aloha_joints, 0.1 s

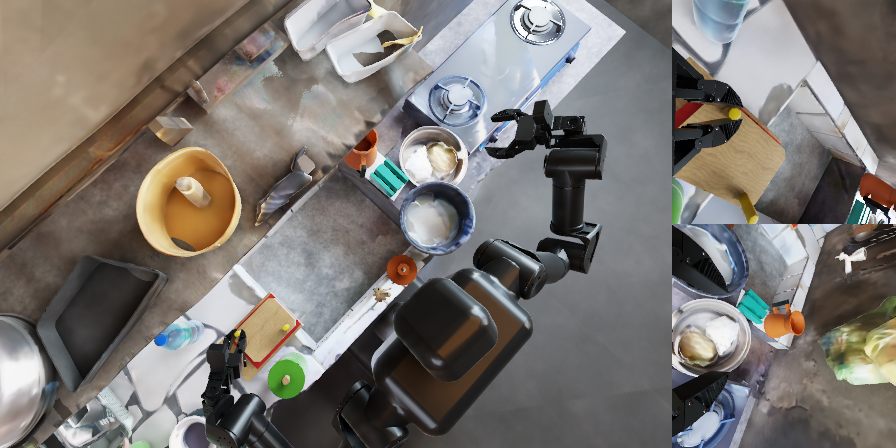R joints 30 -33 -74 -123 -9 49 93, 262 -545 411, 70 40 -59, 48 -88 -3, 94. L joints 21 47 29 -120 5 43 -70, 379 393 245, 41 -49 -77, -76 -65 0, 15. Camera 245 97 1472, 13 -13 -98, -71 -70 0
[0.370, 0.823, 0.500, -2.093, 0.092, 0.752, -1.218, 0.15, 0.522, -0.581, -1.285, -2.141, -0.165, 0.860, 1.617, 1.00]

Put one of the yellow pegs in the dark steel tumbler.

[0.367, 0.825, 0.501, -2.092, 0.092, 0.755, -1.220, 0.00, 0.522, -0.581, -1.285, -2.141, -0.165, 0.860, 1.617, 1.00]
